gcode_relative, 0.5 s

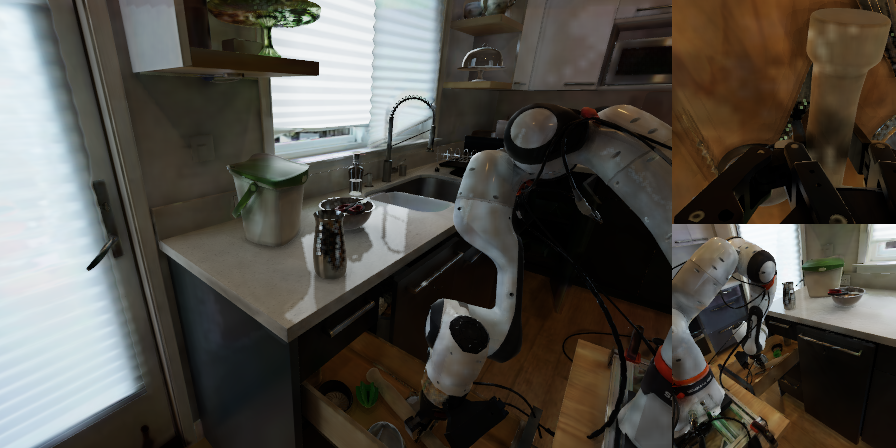R 372 130 -295, 20 -6 -98, 29 96 0, 35. Camera 170 666 428, 62 -70 -36, -75 -66 1

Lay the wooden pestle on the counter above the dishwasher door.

G91 G1 X-33.3 Y-0.2 Z98.2 A0.0 B0.0 C0.0 S0.3
